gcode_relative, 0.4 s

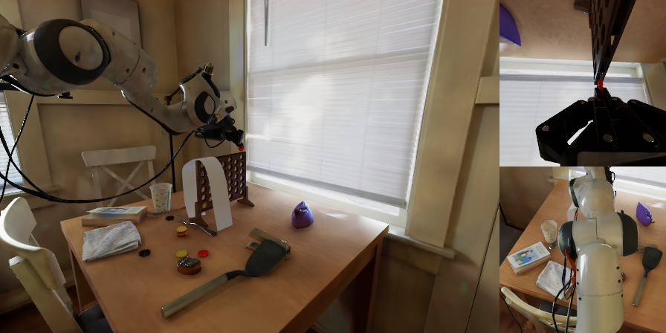R 886 248 281, 70 4 -72, -6 100 -1, 6. Camera 184 -509 429, 69 69 -23, 70 -71 0

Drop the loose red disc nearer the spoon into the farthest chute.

G91 G1 X0.4 Y0.2 Z-7.4 A0.0 B0.0 C0.0 S0.0
